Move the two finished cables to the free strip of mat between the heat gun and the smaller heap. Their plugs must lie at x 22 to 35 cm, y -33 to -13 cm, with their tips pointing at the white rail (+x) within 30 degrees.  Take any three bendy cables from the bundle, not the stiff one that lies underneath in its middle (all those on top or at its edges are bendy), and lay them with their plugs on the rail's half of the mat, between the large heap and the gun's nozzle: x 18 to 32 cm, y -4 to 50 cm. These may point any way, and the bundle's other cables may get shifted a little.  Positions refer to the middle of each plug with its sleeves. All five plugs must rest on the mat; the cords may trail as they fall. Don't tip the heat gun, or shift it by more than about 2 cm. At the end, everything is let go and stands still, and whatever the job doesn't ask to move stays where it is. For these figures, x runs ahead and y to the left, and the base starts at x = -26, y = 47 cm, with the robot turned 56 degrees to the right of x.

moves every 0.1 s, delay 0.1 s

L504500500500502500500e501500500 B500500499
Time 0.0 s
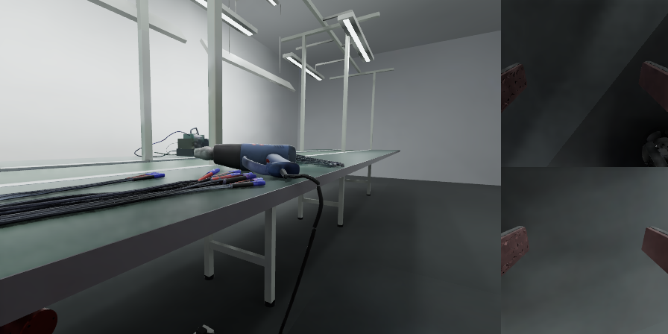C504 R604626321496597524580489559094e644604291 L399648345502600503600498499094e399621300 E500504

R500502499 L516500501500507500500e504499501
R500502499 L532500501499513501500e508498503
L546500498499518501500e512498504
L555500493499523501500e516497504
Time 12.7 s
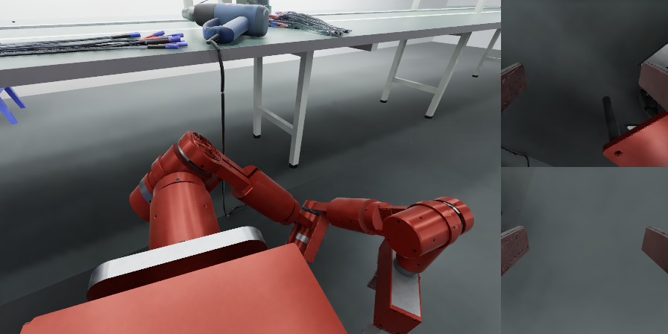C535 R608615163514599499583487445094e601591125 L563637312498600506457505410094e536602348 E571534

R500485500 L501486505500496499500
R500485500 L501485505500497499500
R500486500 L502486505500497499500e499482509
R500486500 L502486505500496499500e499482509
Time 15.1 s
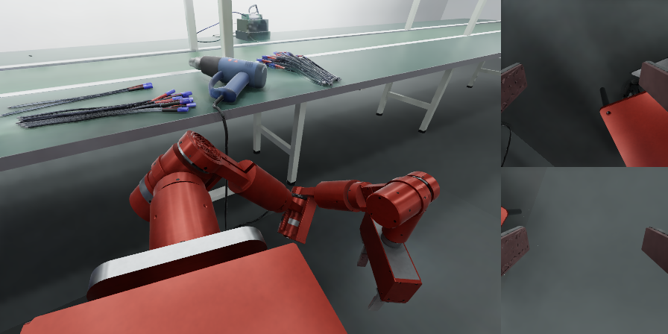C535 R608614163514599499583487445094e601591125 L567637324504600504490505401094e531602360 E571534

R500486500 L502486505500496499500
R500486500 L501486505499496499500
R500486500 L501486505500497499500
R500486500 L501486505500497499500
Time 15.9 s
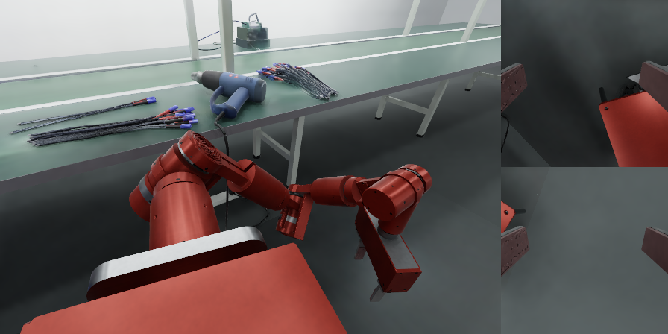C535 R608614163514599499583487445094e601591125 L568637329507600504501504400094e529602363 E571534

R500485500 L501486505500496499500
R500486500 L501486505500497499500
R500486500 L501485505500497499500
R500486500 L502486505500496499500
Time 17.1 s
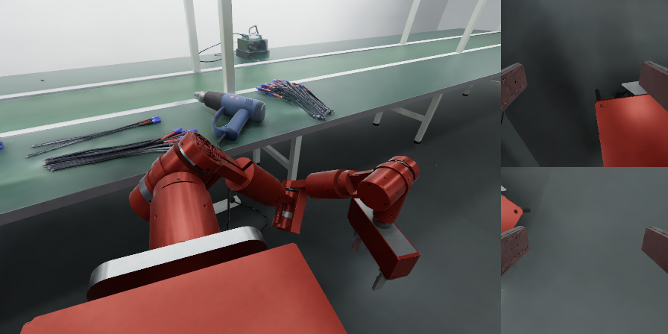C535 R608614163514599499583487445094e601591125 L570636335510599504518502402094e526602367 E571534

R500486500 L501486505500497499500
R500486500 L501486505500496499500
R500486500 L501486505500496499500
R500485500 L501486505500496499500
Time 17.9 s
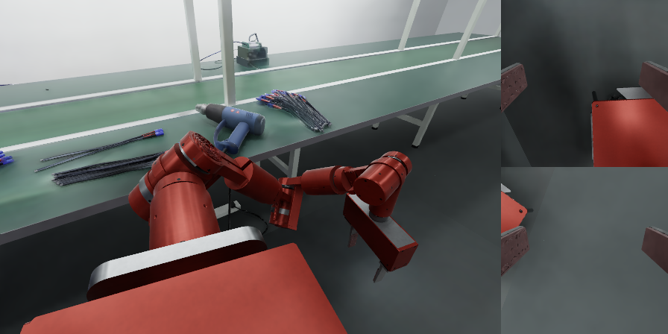C535 R608614163514599499583487445094e601591125 L571637340512599504529501404094e524602370 E571534

R500486500 L502486505500496499500
R500486500 L501486505500497500500
R500486500 L501486505500497500500
R501486500 L502486505500496499500
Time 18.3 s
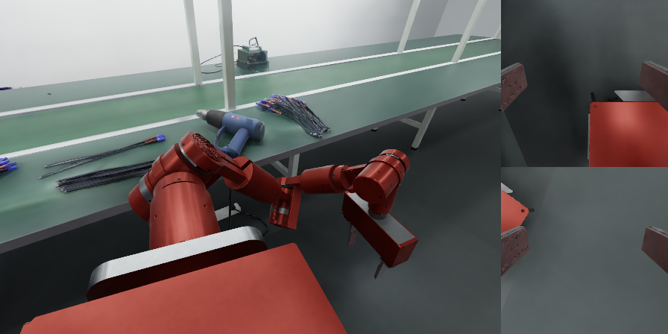C535 R608614163514599499583487445094e601591125 L572636342513599505534500406094e523603371 E571534

R500486500 L501486505500496499500
R500486500 L501485505499496499500
R500485500 L501485505499496499500
R500486500 L501486505500497499500
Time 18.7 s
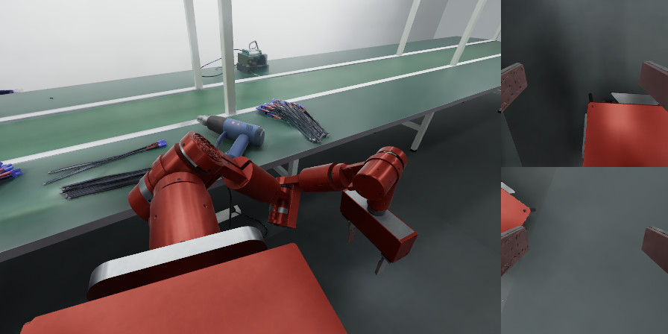C535 R608614163514599499583487445094e601591125 L573636344514599505540499408094e522603372 E571534

R500486500 L502486505500497499500
R500486500 L502486506500496499500
R500486500 L501486505500496499500
R500486500 L501486505500496499500
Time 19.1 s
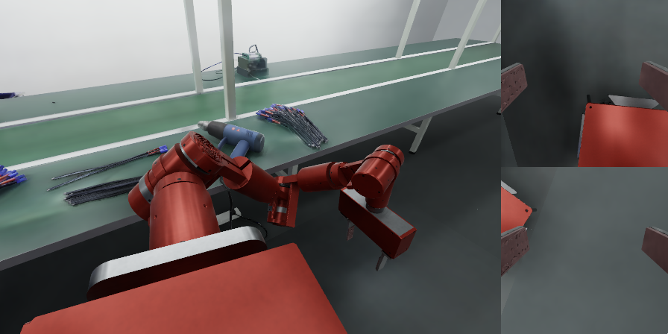C535 R608614163514599499583487445094e601591125 L573636346515599506544498410094e521603372 E571534

R500486500 L501486505500497499500
R500486500 L501486505500497499500
R500485500 L501486505499496499500
R500485500 L501486505499496499500
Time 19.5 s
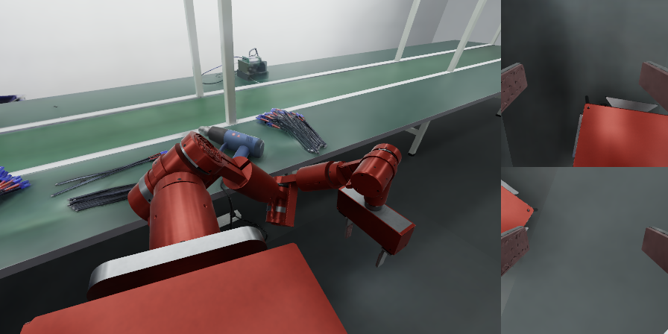C535 R608614163514599499583487445094e601591125 L574636349516598506549497413094e520603373 E571534

R500486501 L501486505500496500500
R500486500 L502486505500496500500
R500486500 L502486505500497499500
R500486500 L501485505500497499500
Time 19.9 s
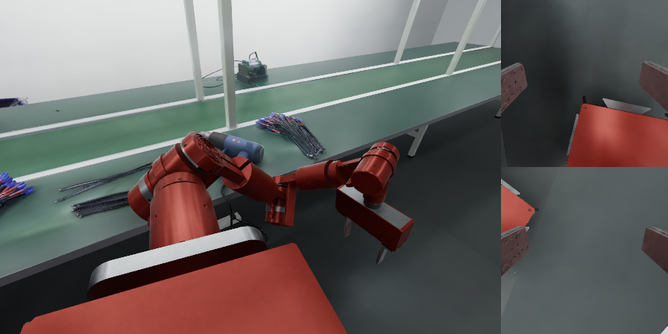C535 R607614163514599499583487445094e601591125 L574637350517598506554497416094e519604374 E571534

R500486500 L501485505500496499500
R500486500 L502486505500496499500
R500486500 L502486505500497499500
R500486500 L501486505499497499500
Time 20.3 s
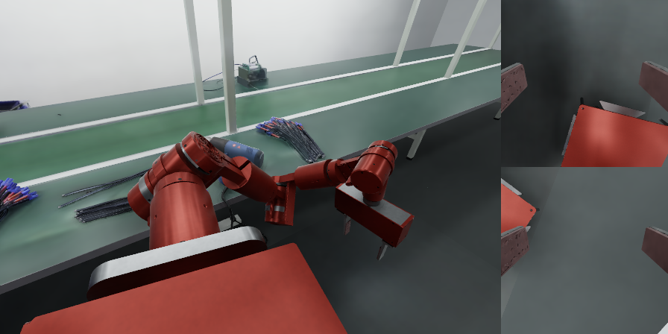C535 R607614163514599499583487445094e601591125 L575636353518598507558496419094e519604374 E572534

R500486500 L501486505499496499500
R500486500 L501486505500496499500
R500486500 L501486505500496499500
R500485500 L501486505500496499500
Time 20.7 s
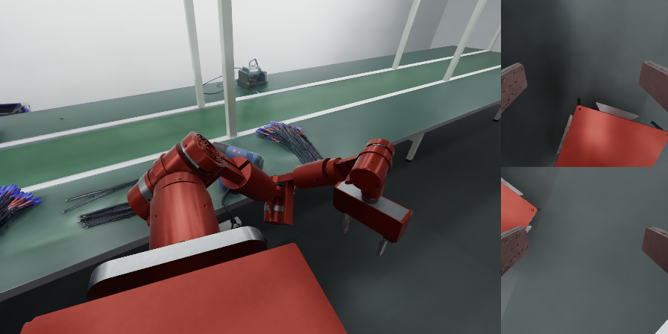C535 R607614163514599499583487445094e601591125 L576636355519598508563494422094e518604375 E572534

R500485500 L502486505500497499500
R500486500 L502486505500497499500
R500486500 L501486505500496499500
R500486500 L501486505499496499500
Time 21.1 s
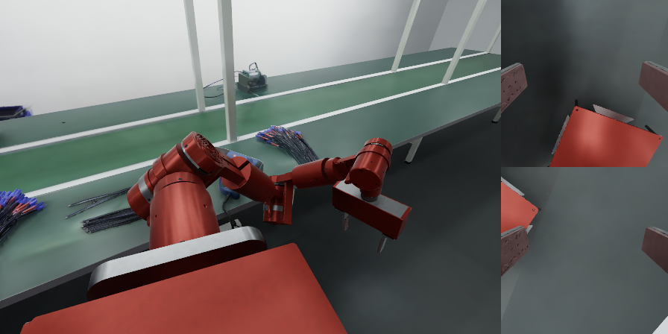C535 R607614163514599499583487445094e601591125 L576636357520598509567493426094e517604375 E572534

R500486500 L501485505499496500500
R500486500 L501485505500496500500
R500486500 L501486505500497499500
R500486500 L502486505500497499500
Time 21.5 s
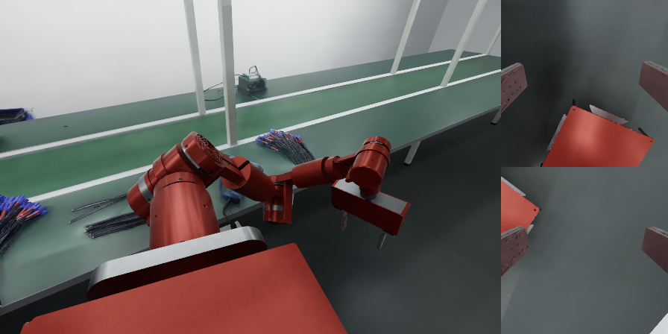C535 R607614163514599499583487445094e601591125 L577636359520597509571492430094e517605375 E572534

R500486500 L502486505500496499500e499490495
R500486500 L501486505500496499500e499491495
R500485500 L501486505500497499500
R500486500 L501486505500497499500
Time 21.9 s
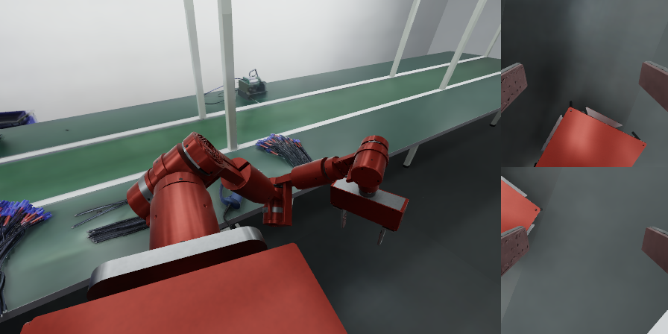C535 R607615163514599499583487445094e601591125 L578636362522597510575490434094e516606375 E572534

R500492500 L501491503
R500497500 L500497501
hold
hold
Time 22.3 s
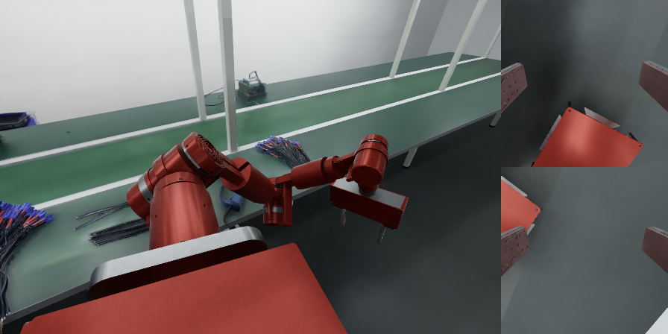C535 R607614163514599499583487445094e601591125 L578636363522597511576490436094e516606375 E572534

L499497504e500499501
L496492515499501501500e498497504
L491485528e496494509
L486479537499503501500e493492512
L481474543498505500500e492490514
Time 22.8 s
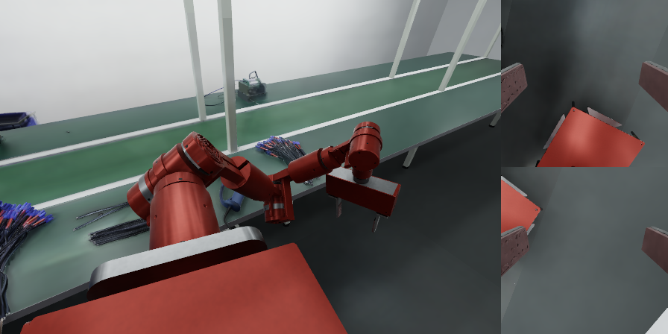C535 R607614163514599499583487445094e601591125 L575632372521597509575490435094e514604377 E572534

L476471545497505499500e491490514
L472469543497506498500e490489514
L470469539496508496500e490488514
L470471533496509495500e490489513
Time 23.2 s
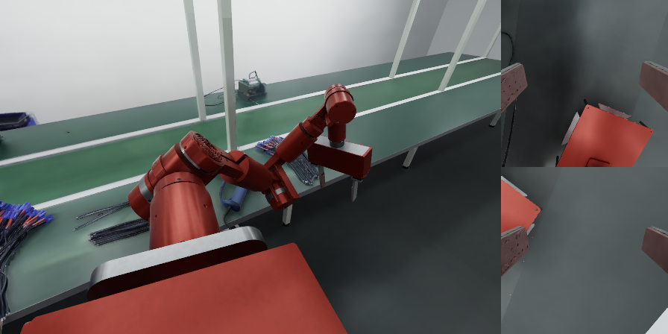C535 R607614163514599499583487445094e601591125 L564619390524597503568486428094e511600383 E572534

L472474527497508494500e491490511
L476479521498507494500e492493508
L481485514499505495500e494494506
L489491507499503496500e497497503
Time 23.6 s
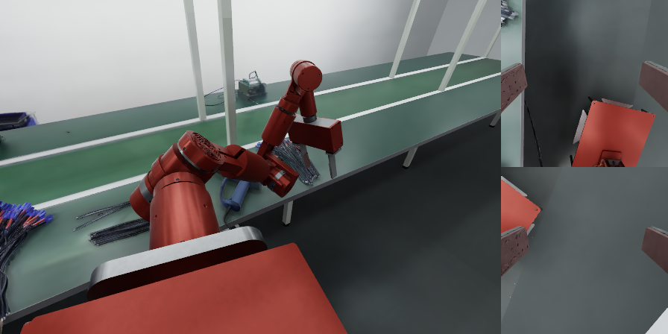C535 R607614163514599499583487445094e601591125 L553609401531595496557478421094e507597387 E572534

L496496503e499498501
hold
hold
hold
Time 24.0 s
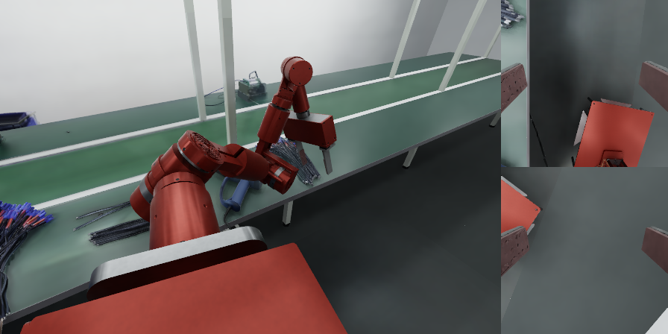C535 R607614163514599499583487445094e601591125 L551608403534594494555476420094e506596388 E572534

hold
L496501502e497500501
L484505509499499502500e488502505
L467510518499497504500e476504509
L451511525499496504500e465505512
L439509529499496504500e456502514
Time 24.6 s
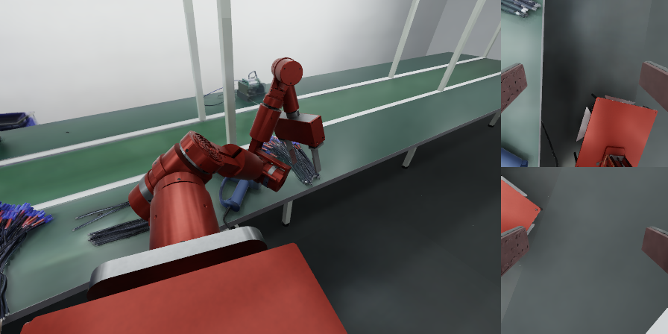C535 R607614163514599499583487445094e601591125 L541611408531595494557476422094e498597391 E572534

L431503531501496504500e449498515
L427495530503497504500e446492515
L427485527505498503500e447485514
L431475524508500503500e450479512
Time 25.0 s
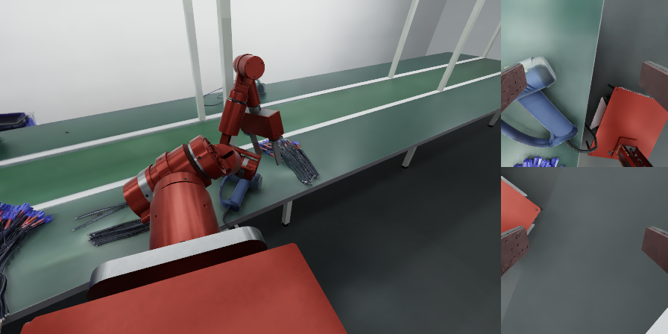C535 R607614163514599499583487445094e601591125 L515611420527596497562480424094e480596397 E571534

L439467519510502503500e455473510
L449462514511504503500e462470509
L460460511511507503500e470469507
L471462507510508502500e478470506
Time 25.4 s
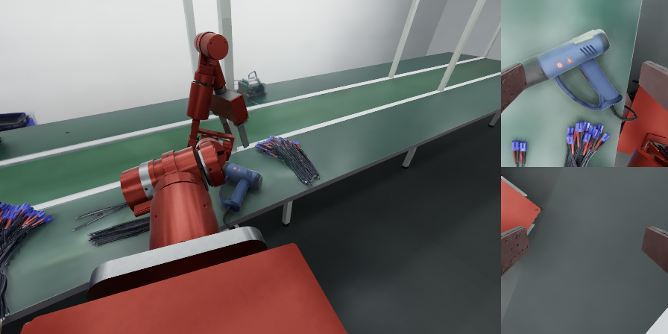C535 R608614163514599499583487445094e601591125 L486596429523597512558496419094e460585402 E571534

L481467504509507502500e485474504
L488475502507506502500e490480503
L494485500504504502500e495488501
L498494500e498495501
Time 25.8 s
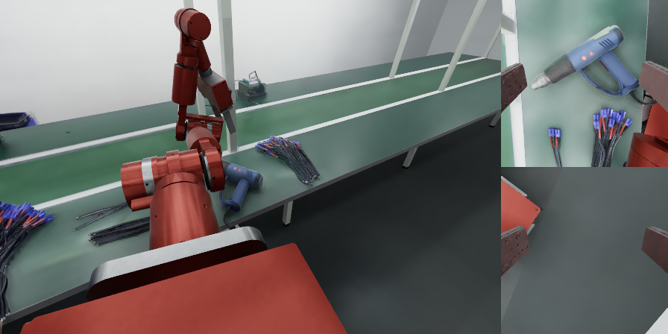C535 R608614163514599499583487445094e601591125 L478584431522595521550507414094e453575403 E571534

hold
hold
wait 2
L500502501e500502499
L499509503499501499500e499508498
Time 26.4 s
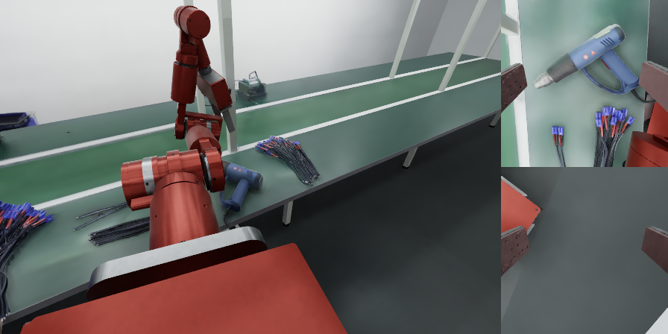C535 R608614163514599499583487445094e601591125 L478583431522595521549508413094e453575403 E571534

L498518506497502498500e496514495
L494528508496503498500e494521493
L488536509495503499500e491526489
L481543510495502499500e488528486
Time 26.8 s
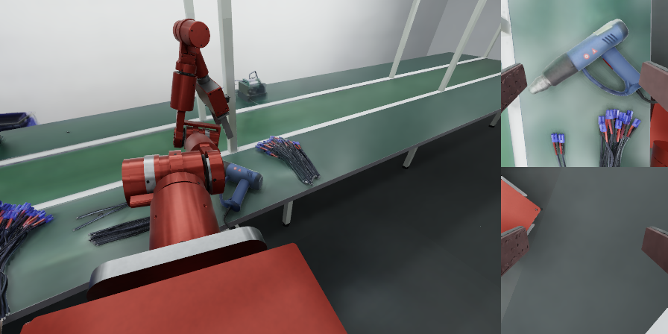C535 R608614163514599499583487445094e601591125 L476593434525595516545503411094e450582401 E571534

L472548509496501500500e484530482
L462552506496500501500e481530479
L452553503496500503500e478527476
L443552499497499505500e476524474
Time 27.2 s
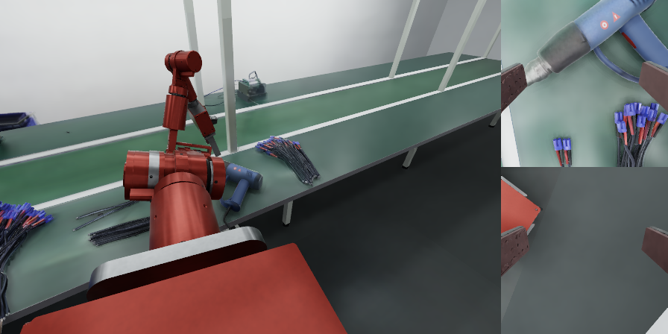C535 R608614163514599499583487445094e601591125 L465611437526596510543498410094e445593394 E571534

L438548494497498506500e475520473
L436542489497498507500e475516474
L438534486498498508500e477512476
L446526485498499507500e481508479
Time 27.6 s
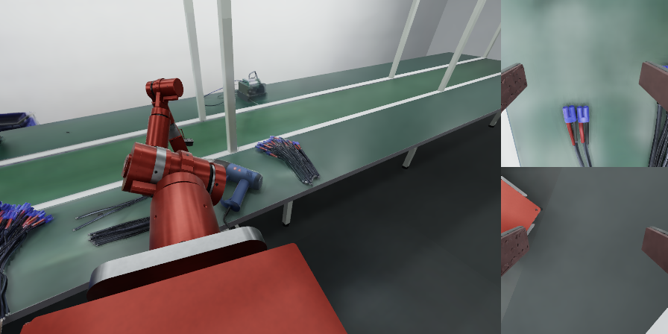C535 R608614163514599499583487445094e601591125 L436634435516599507544499410094e433602382 E571534

L458518487498499505500e486505484
L475509491499499503500e492502491
L491503497e497501496
hold
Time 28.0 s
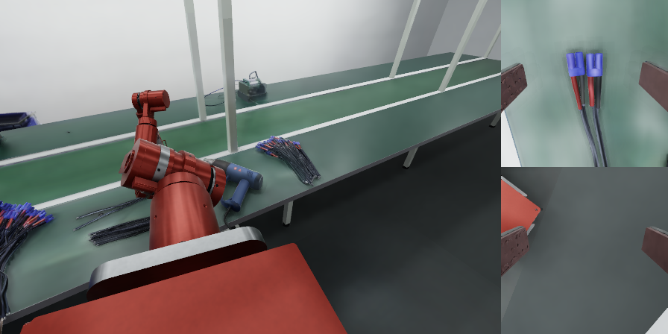C535 R608614163514599499583487445094e601591125 L422640430510599505545500411094e428605377 E571534

hold
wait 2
L501503499500500500495
L501508498500499500495
L502509499500499500490
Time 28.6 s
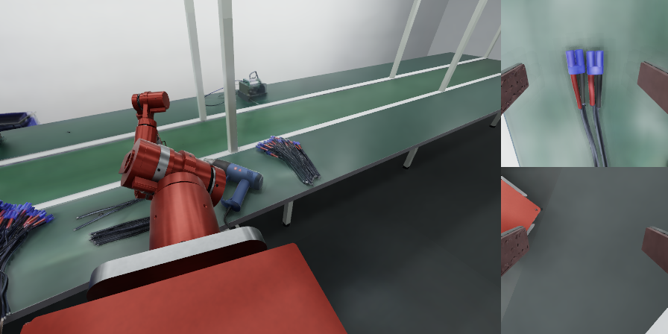C535 R608614163514599499583487445094e601591125 L421642430509599505545500411091e428605376 E571534

L502509499500499500490
L501509499500498500490
L501509499500499500490
L502510500500500500490
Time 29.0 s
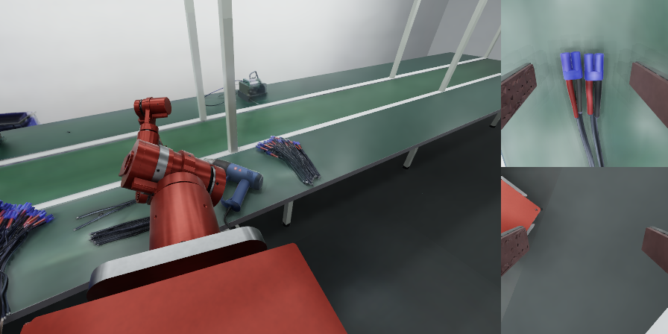C535 R608614163514599499583487445094e601591125 L422646430509599505547500412076e429608374 E571534

L501510500500500500490
L501507500500500500490
L501506500500499500490
L500506500500500500490
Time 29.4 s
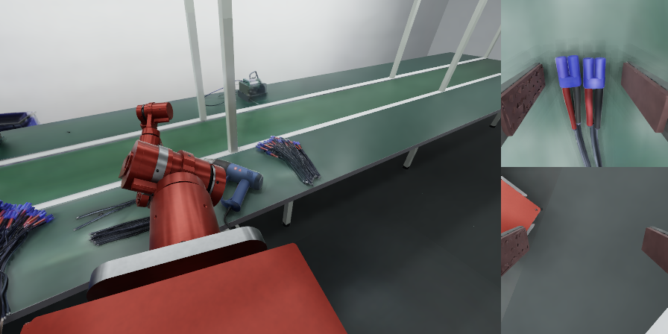C535 R608614163514599499583487445094e601591125 L423650430509599505547500412062e429610372 E571534

L500503500500500500490
L500501501500500500490
L500500500500500500490
L500497500500500500490
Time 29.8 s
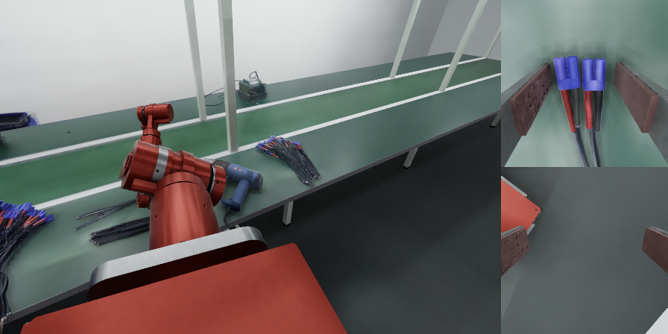C535 R608614163514599499583487445094e601591125 L423650430509599505547500412049e429610372 E571534

L500497499500500500490
L500498500500500500490
L500499500500500500490
L500499500500500500490
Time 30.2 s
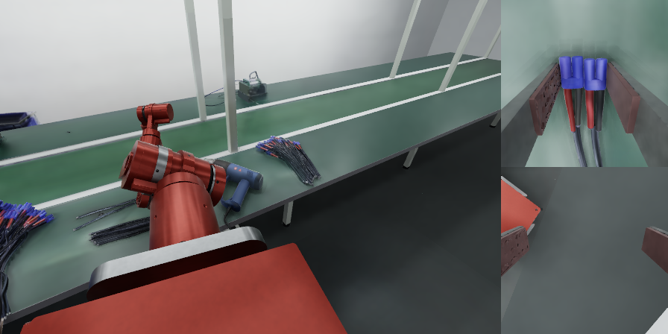C535 R608614163514599499583487445094e601591125 L423650429509599505547500412036e429610372 E571534

L500500500500500500490
L500500500500500500495
L500500500500500500495
L500494500500500500495
